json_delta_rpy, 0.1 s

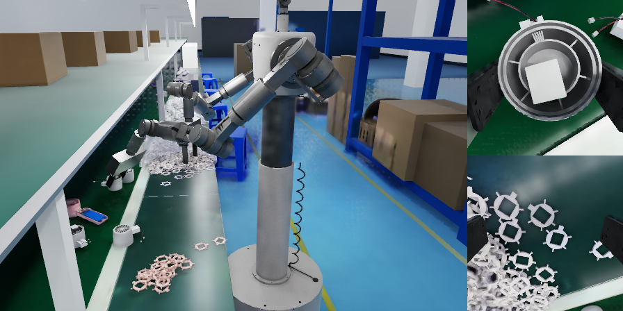R 381 -124 101, 1 0 -100, 44 90 1, 94. L 704 7 59, 49 -30 -82, -52 -85 0, 61. Base. Camera 384 1403 663, -13 -93 -34, -99 13 0

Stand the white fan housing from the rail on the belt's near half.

{"left": {"position": {"x": 2.0, "y": -0.7, "z": -4.0}, "rotation": {"roll": 0.1, "pitch": -0.5, "yaw": -0.5}, "grip": 0.48}}
